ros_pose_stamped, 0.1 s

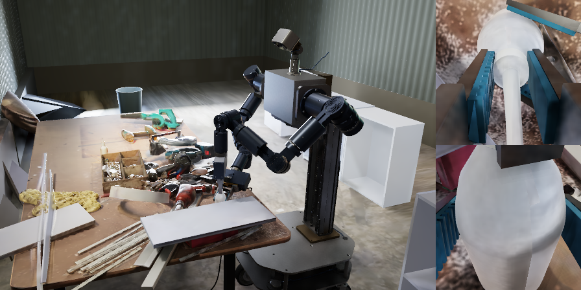R 450 216 60, 65 63 -42, 69 -72 0, 49. L 451 218 109, 0 0 -100, -44 -90 0, 18. Camera 994 1677 881, -32 -88 -34, -94 34 0
right_pose: {position: {x: 0.4498, y: 0.2162, z: 0.0603}, orientation: {x: -0.782, y: -0.316, z: -0.497, w: 0.201}}
right_gripper: {position: 0.0488}
left_pose: {position: {x: 0.4513, y: 0.2181, z: 0.1092}, orientation: {x: -0.974, y: 0.225, z: -0.001, w: 0.001}}
left_gripper: {position: 0.0182}

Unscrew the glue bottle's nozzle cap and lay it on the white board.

right_pose: {position: {x: 0.4499, y: 0.2160, z: 0.0603}, orientation: {x: -0.783, y: -0.316, z: -0.497, w: 0.200}}
right_gripper: {position: 0.0341}
left_pose: {position: {x: 0.4506, y: 0.2171, z: 0.1091}, orientation: {x: -1.000, y: 0.000, z: -0.001, w: 0.002}}
left_gripper: {position: 0.0038}
